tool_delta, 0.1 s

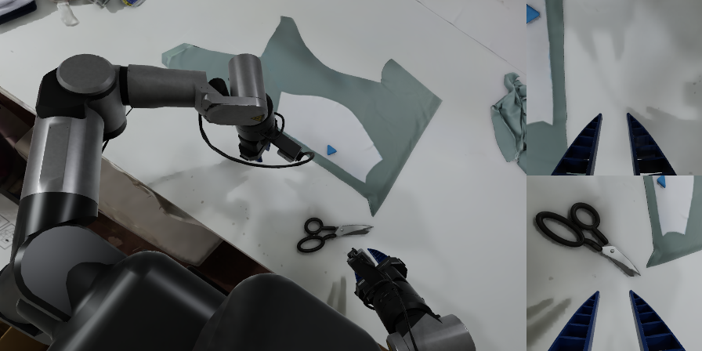R 416 769 -7, 10 86 50, 64 -44 63, 38. L 160 804 266, 30 95 -13, -50 4 -87, 32. Camera 877, 19 95 24, 98 -20 0

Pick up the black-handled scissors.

R533495512515493473499 L451477485496496509499
